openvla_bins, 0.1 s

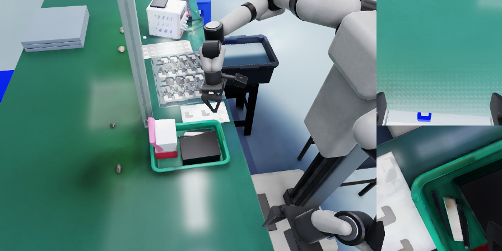R 100 -81 950, 17 76 63, -25 65 -71, 81. L 198 271 617, -51 59 63, 20 79 -58, 81. Camera 834, 0 -63 -78

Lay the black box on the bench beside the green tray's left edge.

123 130 129 124 140 133 225 124 129 140 143 125 109 225
